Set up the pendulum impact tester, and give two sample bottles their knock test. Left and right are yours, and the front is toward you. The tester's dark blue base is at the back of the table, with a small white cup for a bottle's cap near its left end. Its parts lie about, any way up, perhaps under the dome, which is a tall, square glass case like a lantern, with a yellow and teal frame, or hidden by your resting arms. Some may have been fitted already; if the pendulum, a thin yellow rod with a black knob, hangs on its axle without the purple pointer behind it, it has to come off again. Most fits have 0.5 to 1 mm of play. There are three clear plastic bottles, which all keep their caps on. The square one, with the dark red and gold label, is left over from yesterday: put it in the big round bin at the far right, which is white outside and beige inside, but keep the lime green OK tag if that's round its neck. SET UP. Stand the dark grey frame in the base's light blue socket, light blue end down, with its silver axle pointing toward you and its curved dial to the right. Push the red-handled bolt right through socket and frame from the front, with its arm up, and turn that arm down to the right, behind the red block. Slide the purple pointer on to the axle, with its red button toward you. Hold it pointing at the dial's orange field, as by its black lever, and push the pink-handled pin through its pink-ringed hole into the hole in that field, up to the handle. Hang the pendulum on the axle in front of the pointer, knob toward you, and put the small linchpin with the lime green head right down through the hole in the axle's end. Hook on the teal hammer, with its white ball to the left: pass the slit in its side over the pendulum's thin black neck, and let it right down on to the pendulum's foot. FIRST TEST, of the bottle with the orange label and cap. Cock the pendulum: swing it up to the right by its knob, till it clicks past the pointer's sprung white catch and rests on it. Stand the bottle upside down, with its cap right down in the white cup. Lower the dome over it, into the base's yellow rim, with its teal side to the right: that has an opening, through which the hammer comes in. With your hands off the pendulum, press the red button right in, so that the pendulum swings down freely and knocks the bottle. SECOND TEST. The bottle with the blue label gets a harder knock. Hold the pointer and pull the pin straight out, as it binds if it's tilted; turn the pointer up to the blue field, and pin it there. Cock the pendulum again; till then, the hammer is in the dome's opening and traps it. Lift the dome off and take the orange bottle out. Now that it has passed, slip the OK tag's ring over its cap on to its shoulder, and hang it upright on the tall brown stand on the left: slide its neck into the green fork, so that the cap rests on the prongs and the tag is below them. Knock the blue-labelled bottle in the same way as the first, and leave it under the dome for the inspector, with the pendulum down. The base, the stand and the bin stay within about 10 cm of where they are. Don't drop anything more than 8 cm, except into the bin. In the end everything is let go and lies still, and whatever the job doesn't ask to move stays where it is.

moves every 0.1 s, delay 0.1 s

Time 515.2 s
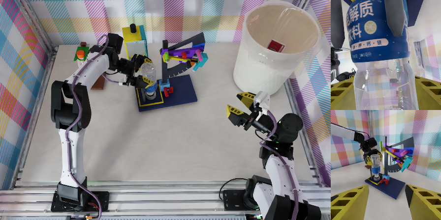C559 R552676363426494567567502574054 L488696407589546500505492600062

hold
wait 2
L500501500
L500504500
L500507500
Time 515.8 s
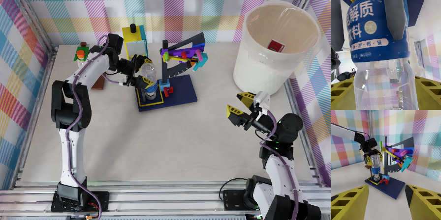C559 R552676363426494567567502574054 L488696407589545500505491599062

L500510500
L500510500
L500511500
L500512500
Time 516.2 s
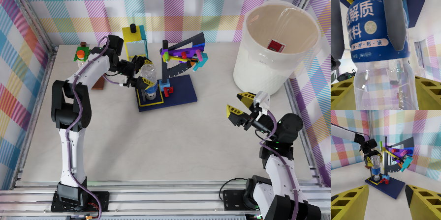C559 R552676363426494567567502574054 L488698407589545500505491599062

L500513501
L500509501
L500506500
L500504500
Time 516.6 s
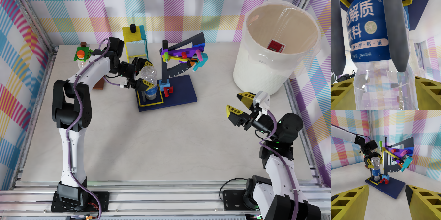C559 R552676363426494567567502574054 L488701407589545499505491599062

L500503500
L500502500
L500502500
L500502500
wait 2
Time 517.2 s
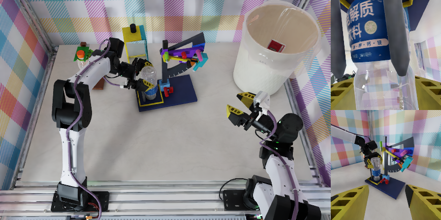C559 R552676363426494567567502574054 L488701407589545499505491599062

hold
L500501500500500500532
L500501500500500500532
L500501500500500501518
hold
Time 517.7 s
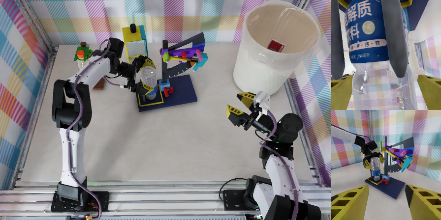C559 R552676363426494567567502574054 L488701407589545500505491599092

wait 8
L492496500
L484492500
L473485500
L463480500
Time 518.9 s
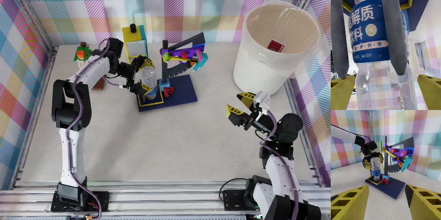C559 R552676363426494567567502574054 L485700407589546500505490599092

L459470496501500500500
L460464489501502500500
L469451478505504500500
L477441469509506501500
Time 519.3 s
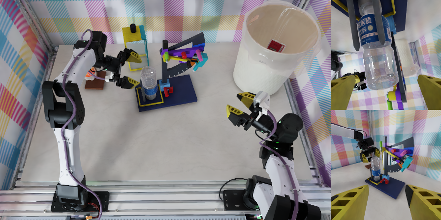C559 R552676363426494567567502574054 L472691409588548504504484599092

L483436463514508502500
L485424460522508503500
L488433468520506502500
L489444474522506503500
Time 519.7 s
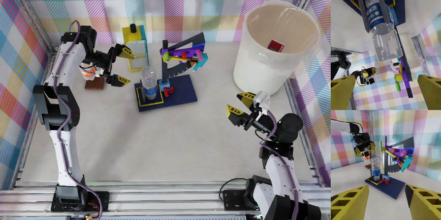C559 R552676363426494567567502574054 L467677402587549504511472595092

L489458480522506505500
L490471486524506507500
L490473490527506507500
L491477496530507507500
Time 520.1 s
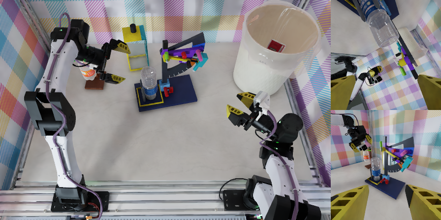C559 R552676363426494567567502574054 L465672399585552508519456588092

L492483503532507508500
L493489511533507508500
L493491515534507509500
L493489517535507509500
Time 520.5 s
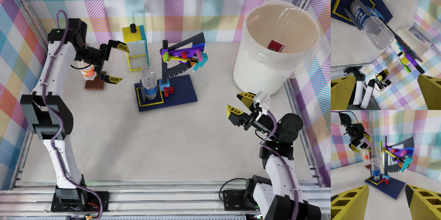C559 R552676363426494567567502574054 L464673401582555513529440574092

L494485517537507509500
L494482517538506509500
L495480517538506509500
L495477518539506510500
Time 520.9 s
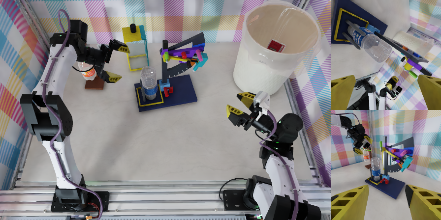C559 R552676363426494567567502574054 L463677405579557521538426555092

L496476520539507510500
L496476519539507511500
L497475519539506511500
L497473517538506511500
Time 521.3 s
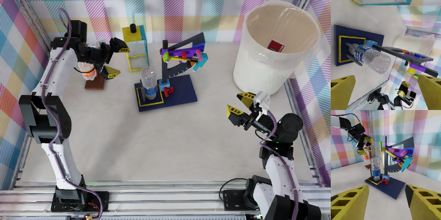C559 R552676363426494567567502574054 L461679410576557531548419532092

L496470518539506511500
L496467518540505512500
L497467517540505512500
L497465516540505512500
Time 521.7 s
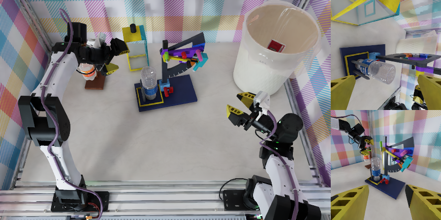C559 R552676363426494567567502574054 L459680415572556540558419509092

L497462517540505513500
L497460516540504513500
L497459515540504513500
L498458513540503513500
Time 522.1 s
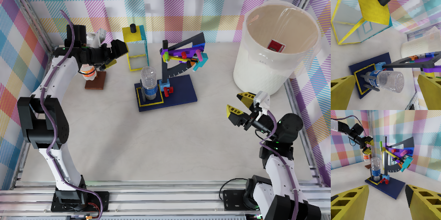C559 R552676363426494567567502574054 L458680419568553550566426487092

L498456513541503514500
L499454513541503514500
L500453514541503514500
L501454518541502515500
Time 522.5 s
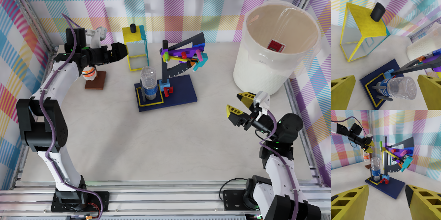C559 R552676363426494567567502574054 L456679423564547560574441467092

L502456521541501515500
L503461529541501515500
L503467535540500515500
L505479540536499513500
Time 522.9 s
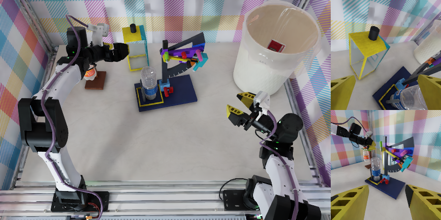C559 R552676363426494567567502574054 L456674430561536571579464451092

L505491540529498511500
L506491536525498509500
L505480531524498508500
L505466524523499505500
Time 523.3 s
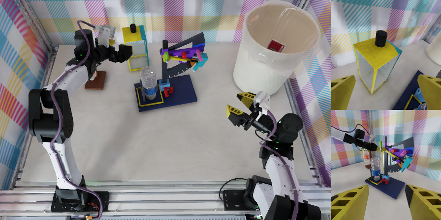C559 R552676363426494567567502574054 L457684439557534575582479447092

L505462520522499504500
L506466517520499502500
L506472516518499502500
L506477515516499502500
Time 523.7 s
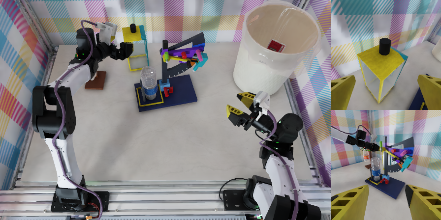C559 R552676363426494567567502574054 L457683443556529577582486445092

L506477515515499502500
L506474514515499501500
L506473514515499501500
L506472512515499501500
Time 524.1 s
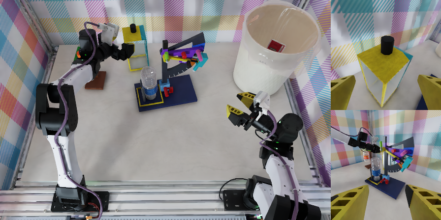C559 R552676363426494567567502574054 L457685446556528578583489445092

L506472510514499500500
L505471508513499500500
L505470507513499500500
L505470506512499499500
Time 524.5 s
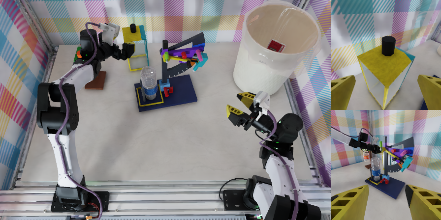C559 R552676363426494567567502574054 L457685447556527578583491444092

L505470506512499499500
L505473505511499499500
L503479504508499499500
L500485502506499499500
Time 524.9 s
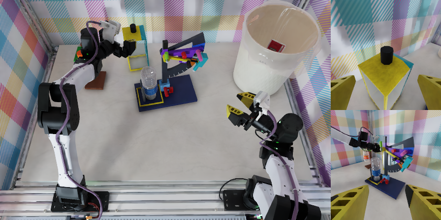C559 R552676363426494567567502574054 L459680448556521581583495444092

L499491501503499500500
L499495500
L499498499
L499498499
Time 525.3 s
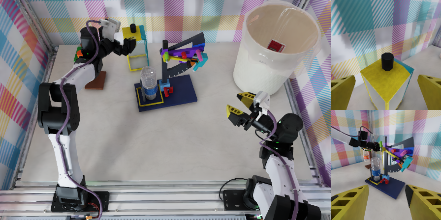C559 R552676363426494567567502574054 L459679449555519582583497445092

L499498499
L500498499
L500498499
L500498499
hold
L499498499
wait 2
L505500506500500500494
L511501512499500500494
L515504518499500500488
L517519519496500500488
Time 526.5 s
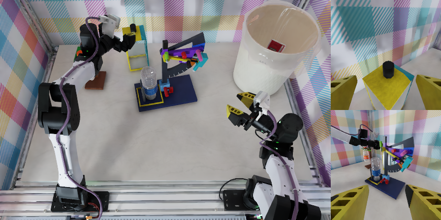C559 R552676363426494567567502574054 L461670451555512583583500445082

L513537515491500501488
L508544514489500501488
L506540513490499501488
L506532513492499500488
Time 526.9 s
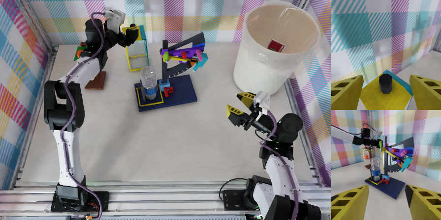C559 R552676363426494567567502574054 L464672455555514582583500444063

L506529509493500500490
L507529508493500500494
L506531509492500500500
L507532511492500500500
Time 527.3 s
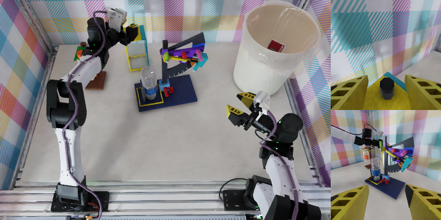C559 R552676363426494567567502574054 L465672457555513582583500444053

L507533511492500500500
L506534508492500500500
L504533505492500500500
L503532504492500500500
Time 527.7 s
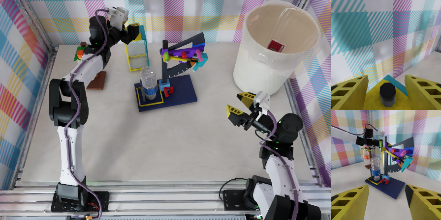C559 R552676363426494567567502574054 L466672459555513582583500444053

L503531503492500500500
L503531503492500500500
L503531504492500500500
L502528503493499500500
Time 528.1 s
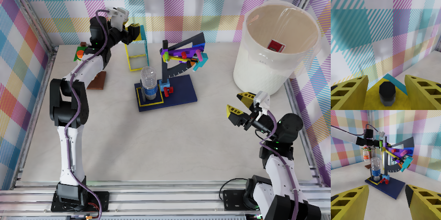C559 R552676363426494567567502574054 L467675460555515582583499444053

L501519502495499500500
L500507500
hold
hold
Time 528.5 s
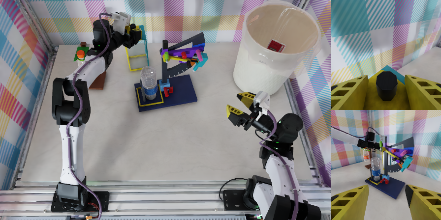C559 R552676363426494567567502574054 L467681460555519582583497445053

hold
hold
L500499499500500500460
L500499499500500500460
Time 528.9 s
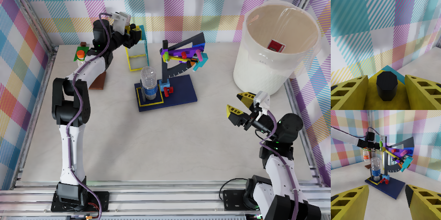C559 R552676363426494567567502574054 L467681460555519582583497445033

L500499499500500500467
L500499499500500500477
L500499499500500500477
L500499499500500500477
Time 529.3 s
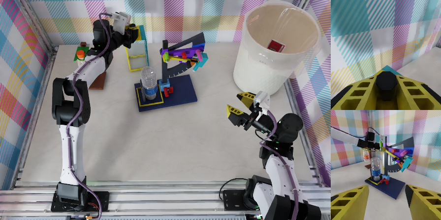C559 R552676363426494567567502574054 L467681460555519582583497445024

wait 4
L500489499
L500478499
L500466498
L499454497
L498438492
L497422487505501499490
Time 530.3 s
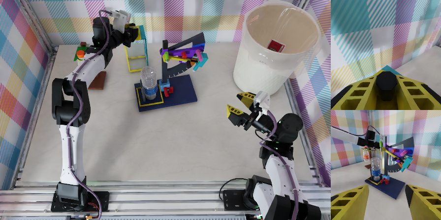C559 R552676363426494567567502574054 L467680460554525580584494446024

L497423488508501499490
L498425489511501498490
L498426491514501498490
L498428493515501498490
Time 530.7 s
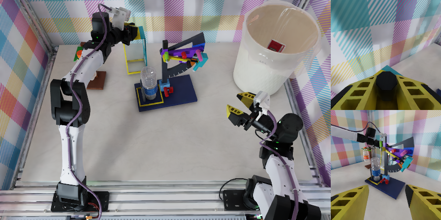C559 R552676363426494567567502574054 L467679458553532578584491446024

L498428494516501498490
L498426494517501498490
L496409485516501498490
L496422485514501498490
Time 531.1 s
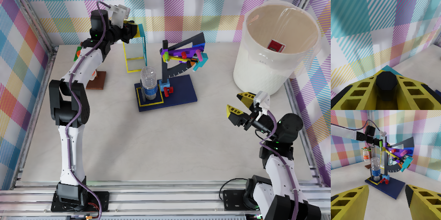C559 R552676363426494567567502574054 L466669458554527580584493446024

L495426479509501499490
L494440474504501500490
L493452470
L493458465496501501490
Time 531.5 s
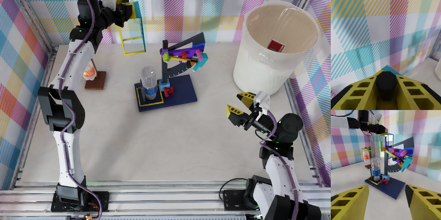C559 R552676363426494567567502574054 L465642450554516583584498446024

L492457461495501501490
L492457456496501501490
L492458453496501501490
L494465449496501501490
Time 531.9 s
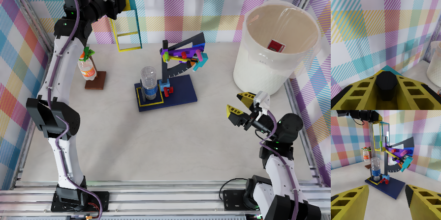C559 R552676363426494567567502574054 L463623436554516583584498446024

L496470447495501501490
L500484452495501501490
L501494459494500501490
L504504465494500501490
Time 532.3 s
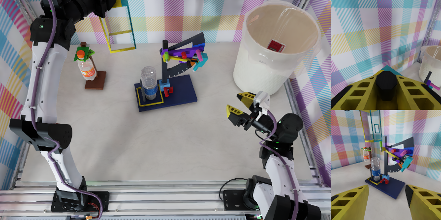C559 R552676363426494567567502574054 L461606417554513583584500445024

L506518484492500501490
L507527487491499501490
L507531486491498501490
L507531479491498502490
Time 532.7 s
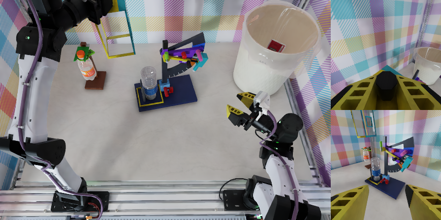C559 R552676363426494567567502574054 L462605405555515582583499444024

L506520485494499501490
L505519483497498500490
L506527482497497500490
L509537479495497501490
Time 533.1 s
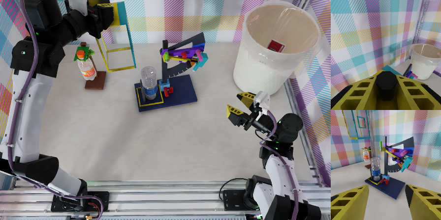C559 R552676363426494567567502574054 L464608393555517581583497444024

L508526492497498500490
L516520513
L524523531501496499490
L528529536500497499490
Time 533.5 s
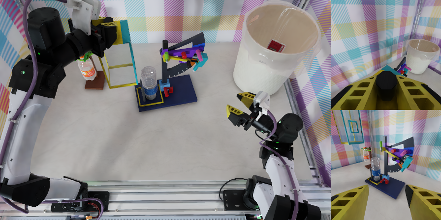C559 R552676363426494567567502574054 L468611386556518581583497444024

L529530547499497500490
L527526558499496500490
L528524564499496500490
L523518552500497500490
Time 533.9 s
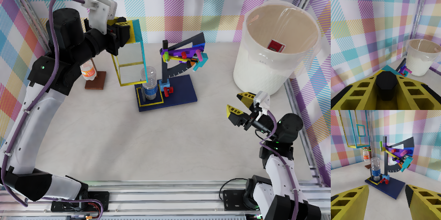C559 R552676363426494567567502574054 L475618395555520581583496445024

L520514542502498499490
L517511534503498498490
L518511534504499498490
L518515535503499498490
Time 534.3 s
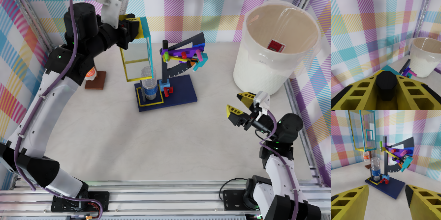C559 R552676363426494567567502574054 L478620401554520582584496445024

L516517532
L513519528
L512520524
L511523522
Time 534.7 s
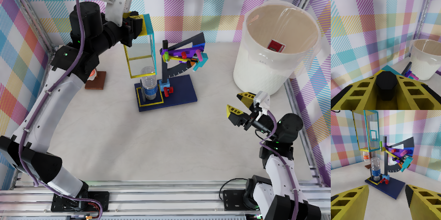C559 R552676363426494567567502574054 L480620404554518582584497445024

L511529522
L510534521
L509532520
L508526518
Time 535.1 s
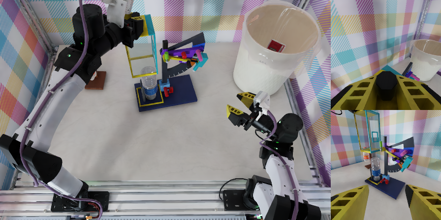C559 R552676363426494567567502574054 L481624405554519582584497445024

L508519517
L507516516
L507515515
L507517515
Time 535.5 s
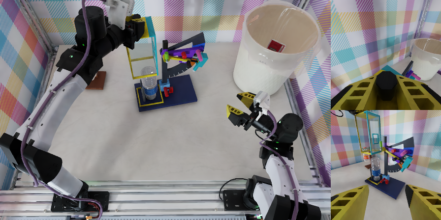C559 R552676363426494567567502574054 L481625406554518582584497445024

L507518515
L506517514
L506514512
L504511510
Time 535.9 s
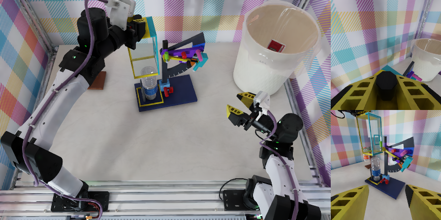C559 R552676363426494567567502574054 L482627408554517582584496446024

L502506505
L501501501
hold
hold
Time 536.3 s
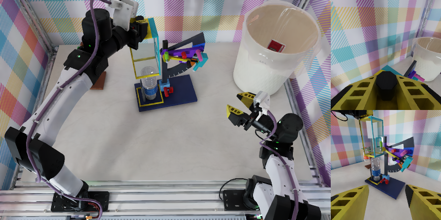C559 R552676363426494567567502574054 L483629409554518582584496446024

hold
hold
L500511500
L500522500
L500534499
